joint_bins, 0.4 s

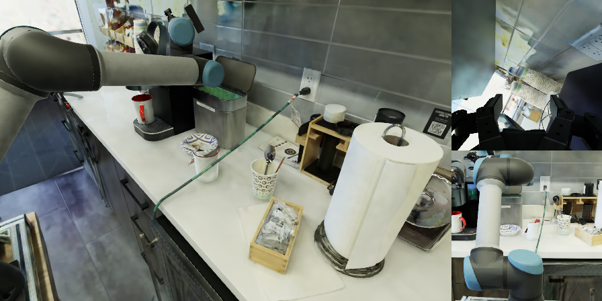R joints -178 -47 59 -184 -29 55, 797 377 426, 46 89 -7, 39 -27 -88, 59. Camera 225 -577 555, 55 63 -55, 75 -66 1

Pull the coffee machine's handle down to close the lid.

128 128 128 128 128 128 179
